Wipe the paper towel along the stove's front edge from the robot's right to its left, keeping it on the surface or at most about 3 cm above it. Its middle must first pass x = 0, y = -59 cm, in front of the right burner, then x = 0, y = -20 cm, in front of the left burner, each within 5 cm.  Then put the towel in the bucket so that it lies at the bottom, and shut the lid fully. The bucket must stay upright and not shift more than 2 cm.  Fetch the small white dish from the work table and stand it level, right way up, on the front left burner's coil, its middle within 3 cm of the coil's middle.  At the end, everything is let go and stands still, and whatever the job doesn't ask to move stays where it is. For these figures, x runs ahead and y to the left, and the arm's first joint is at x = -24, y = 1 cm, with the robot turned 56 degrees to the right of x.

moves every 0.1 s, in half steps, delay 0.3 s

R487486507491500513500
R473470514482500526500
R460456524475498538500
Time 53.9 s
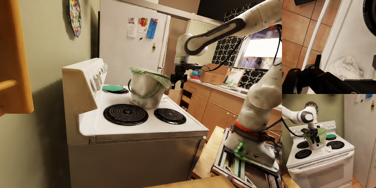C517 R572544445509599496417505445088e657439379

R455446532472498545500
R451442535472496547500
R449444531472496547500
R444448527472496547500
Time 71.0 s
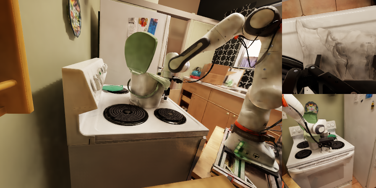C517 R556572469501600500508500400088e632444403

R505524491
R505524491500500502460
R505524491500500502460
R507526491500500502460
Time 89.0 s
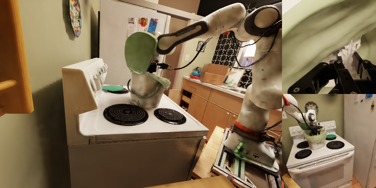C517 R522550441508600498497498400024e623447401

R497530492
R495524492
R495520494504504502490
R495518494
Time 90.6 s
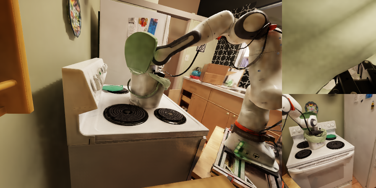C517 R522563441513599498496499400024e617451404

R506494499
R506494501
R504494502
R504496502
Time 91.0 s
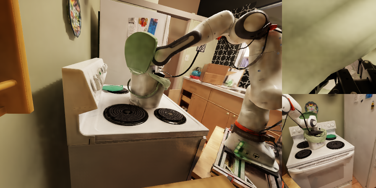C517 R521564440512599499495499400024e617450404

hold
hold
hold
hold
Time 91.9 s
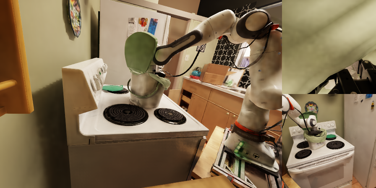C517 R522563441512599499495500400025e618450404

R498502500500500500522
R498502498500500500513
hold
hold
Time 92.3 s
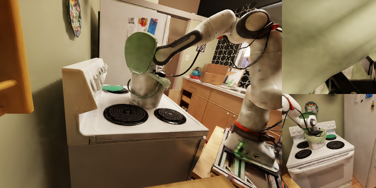C517 R522563441512599499495500400057e618450404

hold
hold
hold
hold
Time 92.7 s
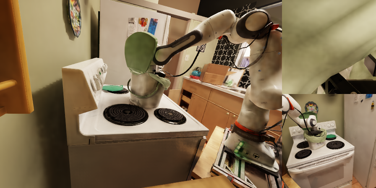C517 R522563441512599499495500400065e618450404

hold
hold
R498482502
R498462502
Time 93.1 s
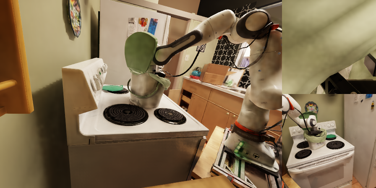C517 R522563440512599499495500400065e618450404

R496420500501500506500
R496382496501500510500
R501350492499500514500
R505336486497500516500
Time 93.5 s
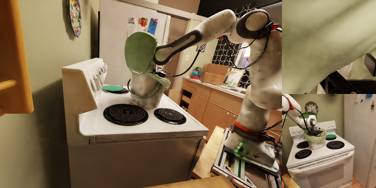C517 R521561441510599500495500400065e620449403

R509334485495498514500
R513338485495496514500
R513344487493496511500
R511348489493496511500
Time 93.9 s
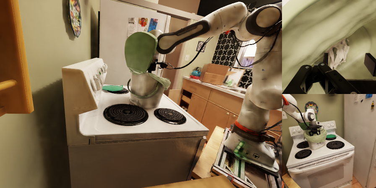C517 R519543442503600503494503400065e625446399

R509350491493496509500
R507350491493494509500
R507392491492494505500
R505436489492494503500
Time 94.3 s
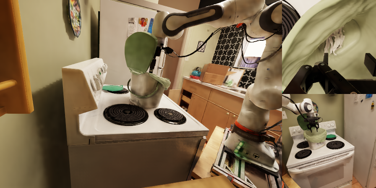C517 R519520441496600504493503400065e633442394

R505474489492494501500
R505492489492494499500
R505496491492494499500
R505496491492494499500
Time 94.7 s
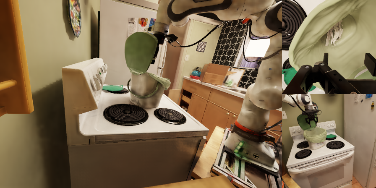C517 R520505441492600504492504400065e636441392

R503494494492494499500
R502492498494496499500
R498494500
R496496502
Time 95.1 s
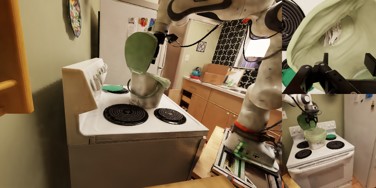C517 R520505440493600502494502400065e636441392

R496500500
R496502500
hold
hold
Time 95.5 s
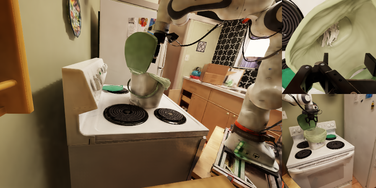C517 R521504440493600500495500400065e636441393

hold
hold
hold
R498472500499514510500
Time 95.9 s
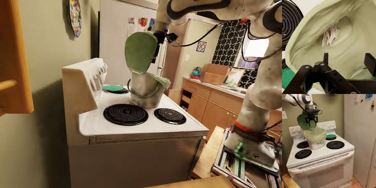C517 R520504440493600500495499400065e635441393

R494446505496528518500
R493422509492542525500
R495406511491548531500
R495402512489550531500
R495404512489552531500
R495410511487552529500
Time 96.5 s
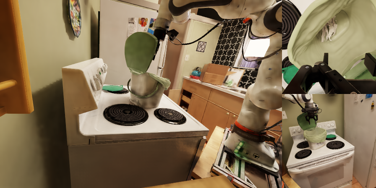C517 R519498441486599497484495401065e637441393

R491414511485552530500
R486420505481550530500
R482426502479550530500
R469430487476550528500
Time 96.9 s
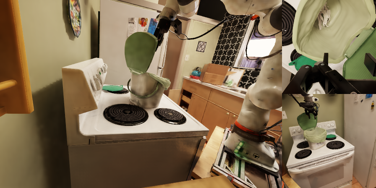C517 R517481442469595495461482410065e642440390

R458432476476550528500
R444444459476544526500
R437456447478540522500
R437468445480534520500
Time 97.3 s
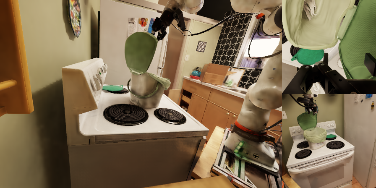C517 R514471441457590492447468422065e645439388

R433482444480532518500
R427490444480532518500
R431500450481528516500
R430528460487520511500
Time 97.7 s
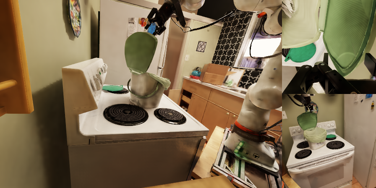C517 R504463433445583491438452438065e645439387

R429550472493514507500
R434560482494510505500
R437564488498508502500
R441564491500508502500
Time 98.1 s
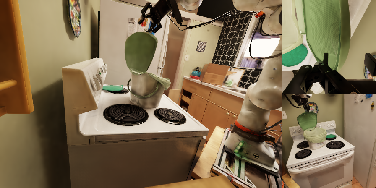C517 R495463426439579490436444446065e643439387

R483542514504506498500
R525518532507506493500
R561500549511506491500
R586492558515506487500
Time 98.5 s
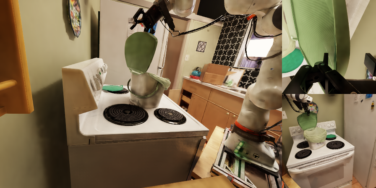C517 R487471423439578489436443449065e638440389

R591494554515504487500
R597500551515502487500
R599512551515502485500
R601520553515502485500
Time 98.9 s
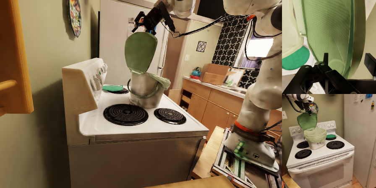C517 R491472430441581492433446448065e639440390

R603536553509500485500
R601548551503498486500
R599554549497496488500
R590564544488494495500
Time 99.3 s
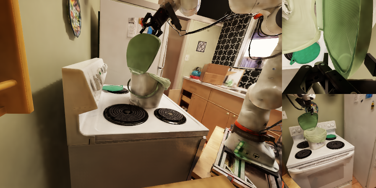C517 R502470437446584496431452446065e643439388

R584568539480492502500
R577570533476492506500
R573576530473492512500
R569580526471492517500
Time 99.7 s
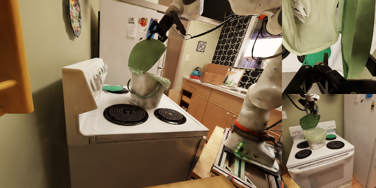C517 R514477445450586492430454446065e647439387

R562576520474494518500
R558582517474494520500
R553584511472492521500
R547582508474492518500
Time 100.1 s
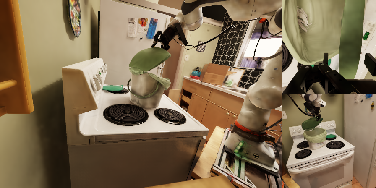C517 R522487452445580476436442450065e649439389

R539588509472492519500
R531594509472490521500
R525586508476492518500
R519588506476494520500
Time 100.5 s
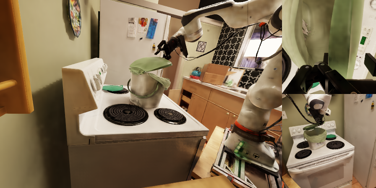C517 R529499455438568461446427458065e649439392

R514590503476494520500
R512582499478496520500
R510578497482498520500
R506566495485500515500
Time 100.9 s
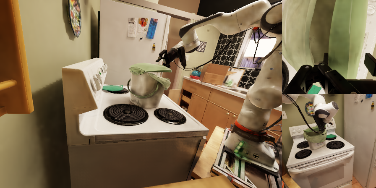C517 R531510456434557451456418465065e646440397

R505558493489502511500
R523540506493502507500
R537528515
R540516516
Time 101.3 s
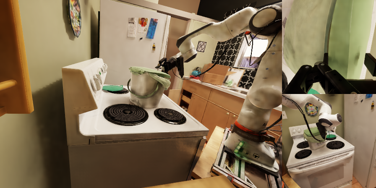C517 R531520456429545445465411471065e641442402

R551484526501502494500
R555456529505502489500
R548460520505500488500
R537470507503502490500
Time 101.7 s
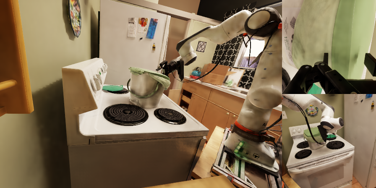C517 R534523459428542445468409473065e640442404

R526488496501502490500
R521504490499502490500
R519512490497502490500
R517512490497502490500
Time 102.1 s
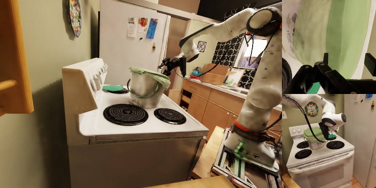C517 R537517463428545446467411470065e642442404

R515510493497502492500
R511504493
R508500495
R506498497
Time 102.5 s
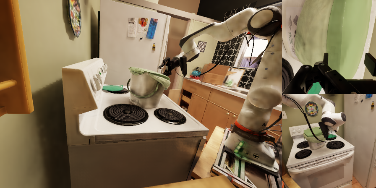C517 R539518462430546446464411471065e643441403

hold
hold
R496502502
R496504502
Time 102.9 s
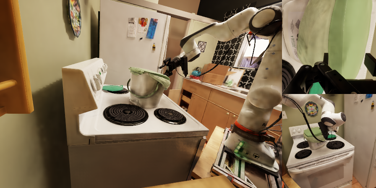C517 R540518461430547446463412472065e643441402

R496504502
R496504504
R498502504
hold
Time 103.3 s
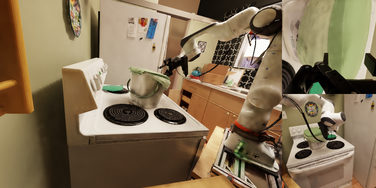C517 R540518461430547446463412472065e644441402

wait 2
R512462477504494500500
R526422453508490497500
R535392419510484495500
R542374390510482495500
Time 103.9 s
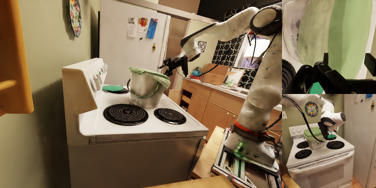C517 R540518461430547446462412471065e644441401

R537402378510482495500
R531438375508484495500
R523472377506486495500
R518492406502488498500
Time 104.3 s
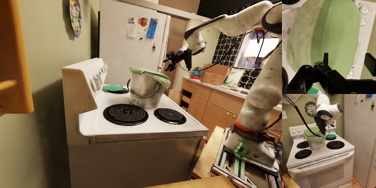C517 R544503451436553444463415463065e652439393

R512500411502490498500
R510502413504490498500
R507500403504490498500
R505498417504492498500
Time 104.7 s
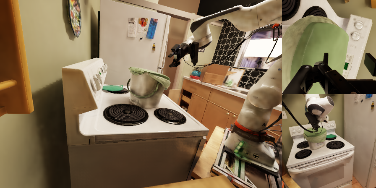C517 R546499435441555442464417458065e660439383

R504498415506492497500
R504500411506492497500
R503504403506492497500
R503502419506494497500
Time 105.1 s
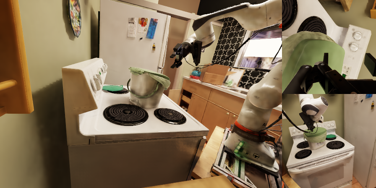C517 R546499425444557440465418455065e663439378

R501506418506492499500
R496510414504492500500
R493514406504490500500
R493510422502492500500
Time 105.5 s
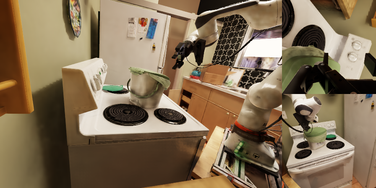C517 R546500412448560439465420451065e668440373

R489512419502492500493
R484512417500492502493
R480516407500490502495
R481512423500492502500
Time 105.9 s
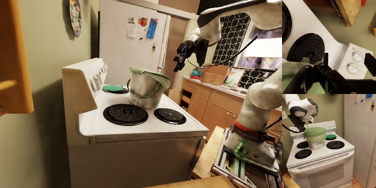C517 R545504400453564439466423445064e671441370

R479516422500492502495
R477520422500492502495
R472526412500492500495
R477520426498492500500
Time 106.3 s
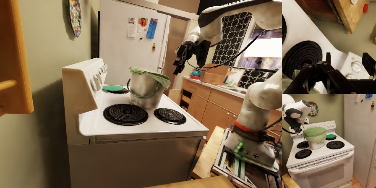C517 R543507390457566438468425442058e672442369

R473522424498492500495
R469526424498492500495
R464532417498490500500
R469526428496492500500
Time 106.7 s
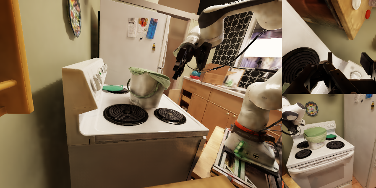C517 R541512379461568438470427439053e672442368

R467528425496490500494
R465530423496490500494
R462532415496488498500
R465524427496490500500
